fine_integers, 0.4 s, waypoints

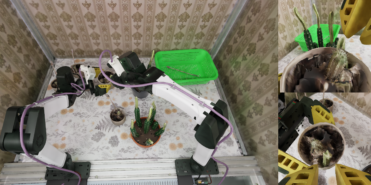R 354 78 267, 49 61 -62, 77 -64 -2, 19. L 379 127 225, 33 -94 -9, -94 -33 -2, 83. Camera -91 -12 840, 54 -3 -84, -3 -100 2
35433,7772,26700,-22979,-10566,-10966,1940,37917,12680,22465,15226,-11045,14177,8349

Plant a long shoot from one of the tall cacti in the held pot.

36209,-253,31700,-22906,-7932,-12400,2616,38328,13068,22265,15579,-10790,14203,7256
